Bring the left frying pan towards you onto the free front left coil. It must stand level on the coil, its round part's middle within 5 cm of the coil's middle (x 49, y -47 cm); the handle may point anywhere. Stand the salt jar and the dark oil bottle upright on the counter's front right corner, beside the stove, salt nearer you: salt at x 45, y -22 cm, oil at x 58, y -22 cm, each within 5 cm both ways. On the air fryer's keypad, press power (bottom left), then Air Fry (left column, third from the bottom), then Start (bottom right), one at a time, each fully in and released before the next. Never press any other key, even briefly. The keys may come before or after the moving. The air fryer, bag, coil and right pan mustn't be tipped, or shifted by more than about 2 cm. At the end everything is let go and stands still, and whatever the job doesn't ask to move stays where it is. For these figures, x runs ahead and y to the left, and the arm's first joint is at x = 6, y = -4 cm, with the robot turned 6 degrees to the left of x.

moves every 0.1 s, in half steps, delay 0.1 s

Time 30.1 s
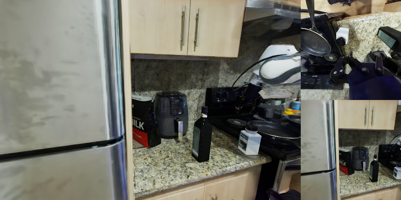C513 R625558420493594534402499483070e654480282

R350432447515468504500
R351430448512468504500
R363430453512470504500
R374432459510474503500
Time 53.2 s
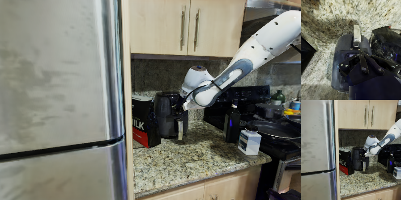C513 R543574456484586548405500468000e621472343

R500496497
R502494494
R504496495
R504496495
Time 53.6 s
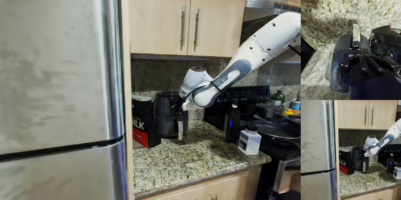C513 R542574456483586548405500467000e621473344

R505496497
R505496497
R505496497
R504496495
R504496495
R505496494
R505498494
R505500494
R505504497
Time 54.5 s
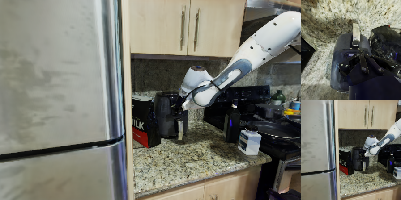C513 R542573456483586549405500467000e621473344

R503504500
R502502504
R501502508
R500502513
R497502516
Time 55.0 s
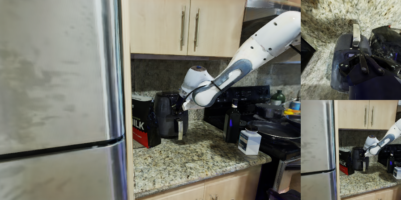C513 R543573456483586549405500468000e621473343

R495502519
R491502524
R490502525
R490502525
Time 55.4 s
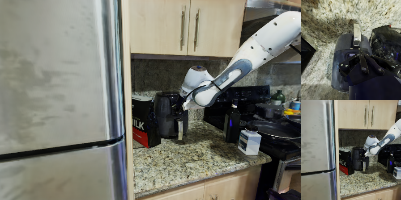C513 R543573457484586549405500468000e621473343

R489506522
R491508521
R489510520
R489510520
R490510518
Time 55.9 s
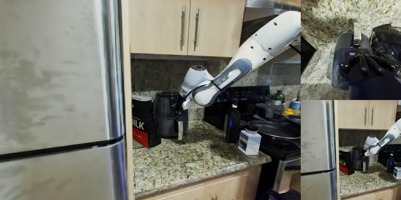C513 R543572458483585549405500468000e621473344

R493510515
R495506509
R496502505
R498496506
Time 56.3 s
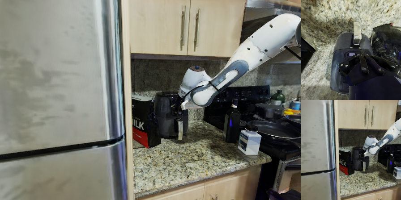C513 R542574459484586548405500468000e620474346

R498496506
R498496506
R498496506
R498496506
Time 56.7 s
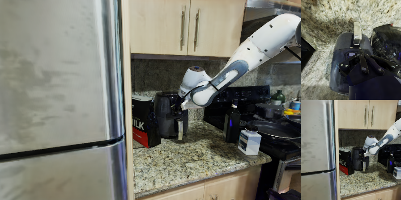C513 R542574459484586548405501467000e620474346

R498496506
R498496506
R498496506
R498496506
R497496500
R499496494
R503496484
R505496475
R508494462
R510492449
R509470451
R508448455
R507442469
R506446479
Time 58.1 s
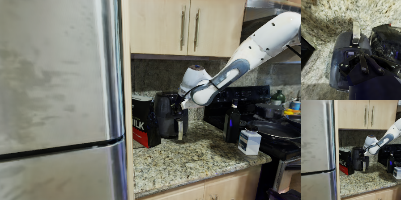C513 R541571458484586549406501467000e621473344

R504464485
R500480490
R500492484
R501498480
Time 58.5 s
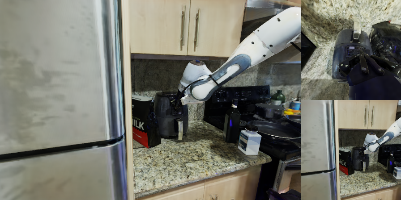C513 R542566460484585550406501467000e621472342

R501500477
R501502477
R501502477
R501502477
R501500480
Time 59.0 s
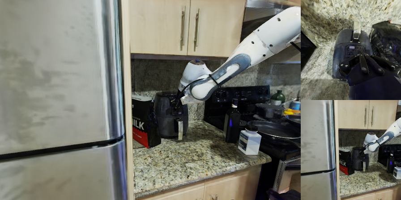C513 R542566460484585549405501467000e621472342

R502500481
R504498485
R507498488
R509496489
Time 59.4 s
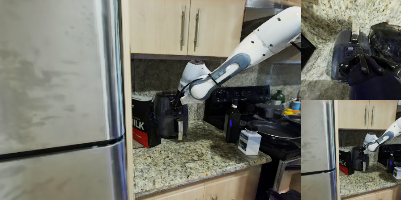C513 R541566458483586548405500467000e621472342

R508496494
R505496497
hold
hold
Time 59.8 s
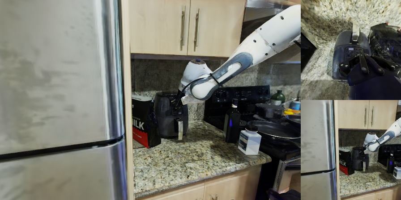C513 R542565457484586548405500467000e622472341

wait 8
R499502504
R498502506
R497502510
R496502512
R495502516
R492502519
R491502524
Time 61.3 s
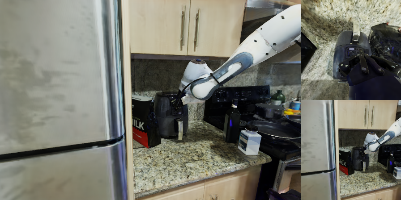C513 R542565457484586548405500468000e622472341

R488502527
R487502525
R488502524
R489502520
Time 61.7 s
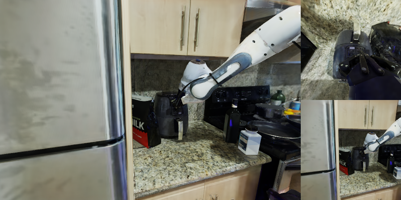C513 R542565459484586549405500468000e622472342

R490502515
R491502514
R491502511
R492502509
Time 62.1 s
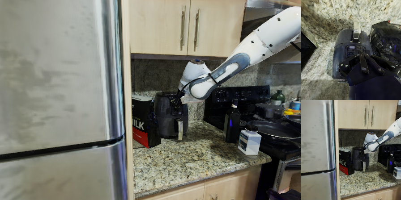C513 R542565460484586549405500468000e621472343

R494502508
R495502503
R495502503
R495502503
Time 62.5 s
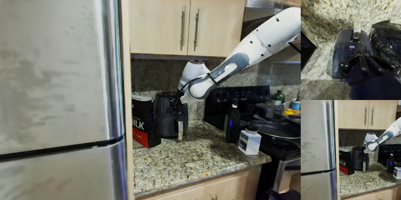C513 R541565461484586548405501468000e621473343

R495502503
R496502505
R496500505
R499500504
R499500504
R499500504
R499500504
R499500504
R500500500
R501500493
R503500484
R506500474
R510502462
R516502449
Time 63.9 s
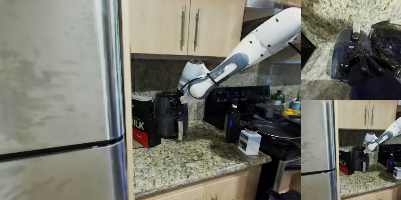C513 R541566460484586548405501467000e621473343

R534512453
R552518455
R552512462
R559512468
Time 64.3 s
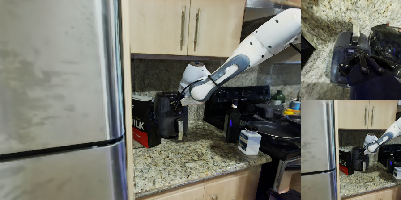C513 R542569458483587547406500467000e621473343

R558508473
R557508474
R550504474
R542500477
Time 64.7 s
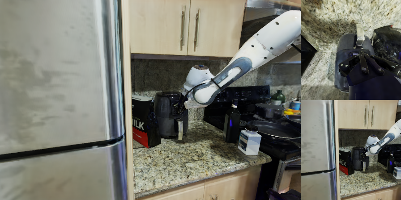C513 R547573458484587547405500468000e622472343

R536496481
R532494483
R531496487
R527496483
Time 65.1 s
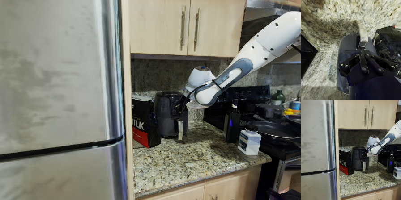C513 R550574459484587547405500468000e622472343

R521494486
R516494490
R514494489
R513494487
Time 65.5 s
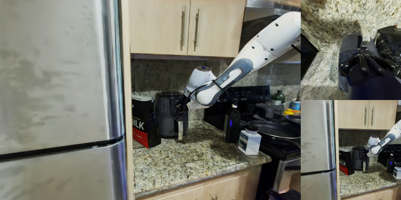C513 R551574460484587548405500468000e623472343

R511494486
R511494486
R511496486
R511496486
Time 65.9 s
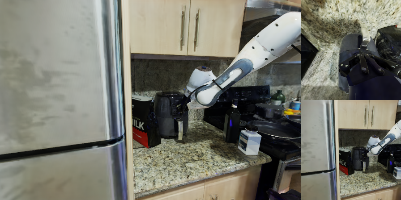C513 R551574460484586548405500468000e623472343

R510494485
R507492488
R505492491
R502494494
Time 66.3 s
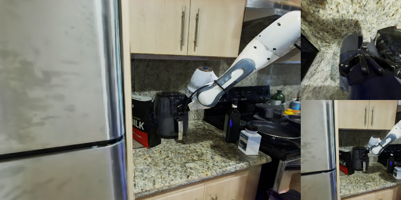C513 R552574459483586548405500467000e623472342

R501500498
hold
R497504503
R497504503
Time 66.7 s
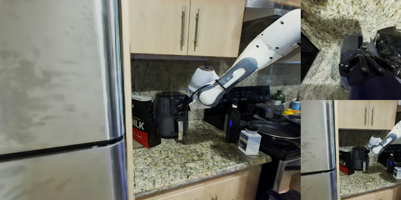C513 R553573458483586549405500467000e624471341

R496502505
R496502505
R497502503
R497502503
R496502505
R496502505
R496502507
R496502512
R494502513
R493502518
R492504522
R494504523
R493504525
R494504523
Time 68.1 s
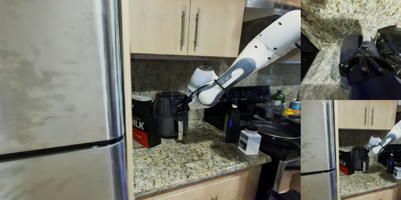C513 R552573460483586549405500468000e624472342

R494502521
R496502515
R497502513
R498502509
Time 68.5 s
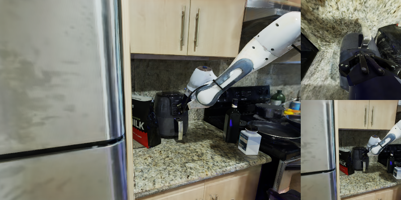C513 R552573461483586549405500468000e623472343

R498502509
R499502507
R498502506
R499502504
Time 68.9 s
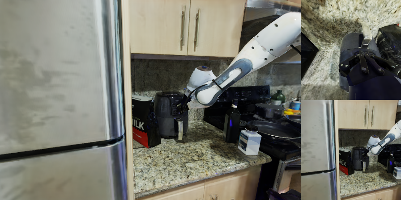C513 R552573462484586548405501468000e623472344

R497500503
R497500503
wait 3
R499500494
R501500486
R506500471
R508500455
R515492427502500501540
R522480404502500501540
R528458383502502501540
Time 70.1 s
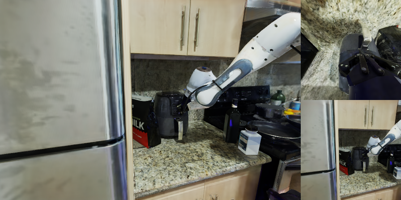C513 R552575460484586548406501467007e623472342

R535440369502504501540
R537436373500504503540
R539442379500504500540
R537456398500504500537
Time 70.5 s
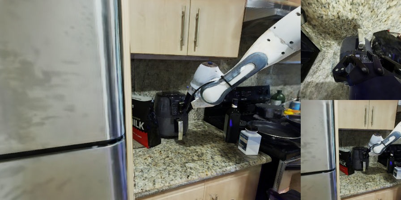C513 R553568448483586548406500467057e627469331

R534470414500502500525
R529484433500502500512
R524494445
R521498455
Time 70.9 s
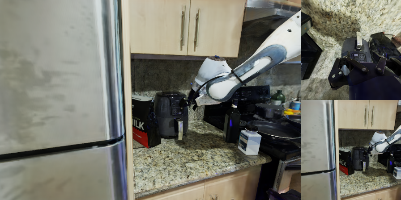C513 R555562441483585549406500467088e632468322

R519500461
R516500464
R518500466
R518500466
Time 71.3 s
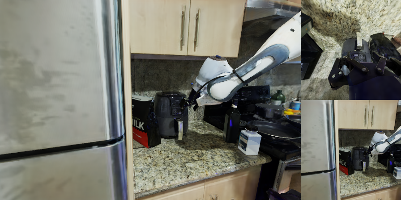C513 R556562440483585549405500467088e632468320

R515496469
R512492476
R507492485
R502494494
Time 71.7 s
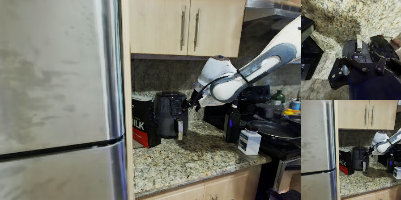C513 R558563436483586549405500468088e634468317

hold
R496502507
R495504509
R495504509
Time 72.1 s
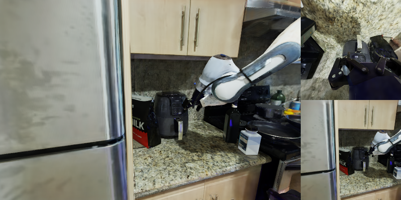C513 R558562435483585549405500468088e635468315

R495504509
R495504509
R495504509
R495504509
R495502509
R495500509
R496500507
R499498504
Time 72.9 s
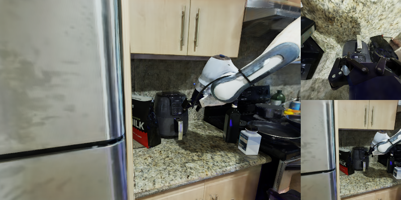C513 R558562435483586549405500468088e635468316

hold
hold
hold
hold
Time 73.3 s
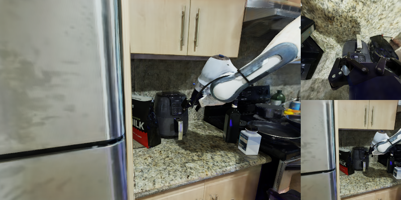C513 R557562436483586549405500468088e634468317

hold
hold
hold
hold
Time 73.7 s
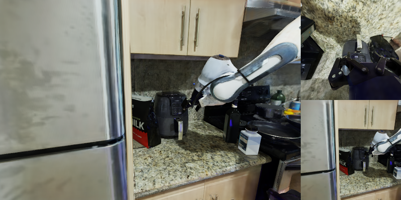C513 R557562436483586549405500468088e634468317

hold
hold
hold
hold
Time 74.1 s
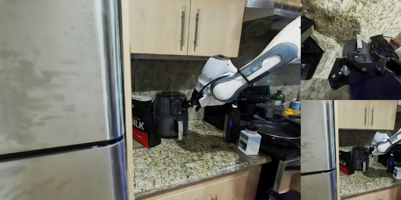C513 R557562436483586549405500468088e634468317

hold
hold
hold
hold
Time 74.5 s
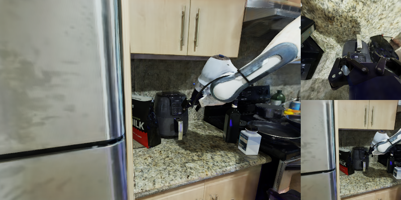C513 R557562436483586549405500468088e634468317

done
